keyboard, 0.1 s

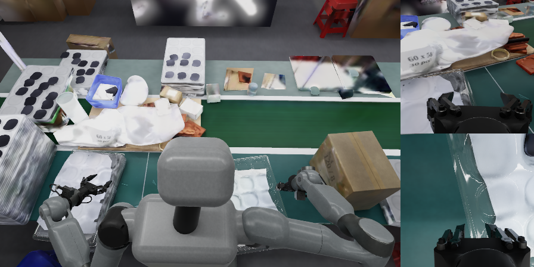R 433 1293 492, -11 97 23, -99 -12 4, 41. L -486 1150 497, 33 58 75, 92 -1 -40, 89. Camera 1340, 0 83 55, 100 0 0

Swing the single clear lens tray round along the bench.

R> a2 f2 w2 i1 q3 l1 x1
